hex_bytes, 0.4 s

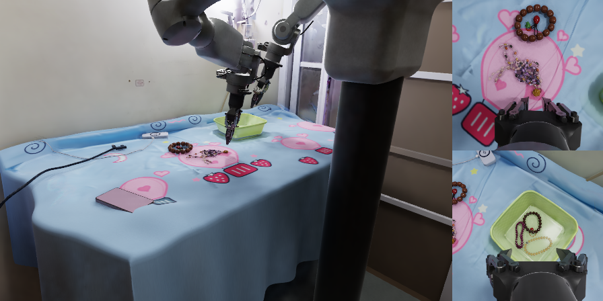R 118 269 1264, -34 94 4, 31 7 95, 89. L 10 342 1018, -17 98 4, 24 0 97, 28. Camera 391, 0 35 94, 100 0 0

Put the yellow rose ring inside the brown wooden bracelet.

7F280C7F98008008000008017FF806802802801ACD
